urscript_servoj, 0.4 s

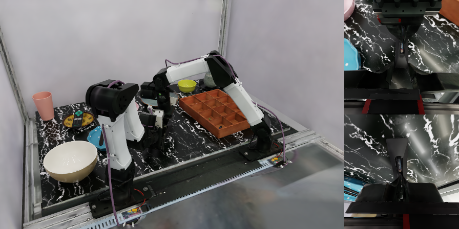R joints 46 131 107 -68 6 88, 286 19 35, 7 -10 -99, -67 -74 3, 1. L joints -47 86 12 46 -5 -3, 230 76 19, 66 -59 -47, -66 -75 1, 44. Camera -633 421 705, 78 -37 -51, -44 -90 0
servoj([0.8100, 2.2796, 1.8703, -1.1905, 0.1101, 1.5408]) # right
rq_move(251) # right
servoj([-0.8249, 1.5065, 0.2101, 0.8010, -0.0853, -0.0583]) # left
rq_move(123) # left

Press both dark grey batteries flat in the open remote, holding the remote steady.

servoj([0.8139, 2.2745, 1.8781, -1.1788, 0.1143, 1.5417]) # right
rq_move(248) # right
servoj([-0.8249, 1.5065, 0.2101, 0.8012, -0.0855, -0.0600]) # left
rq_move(165) # left
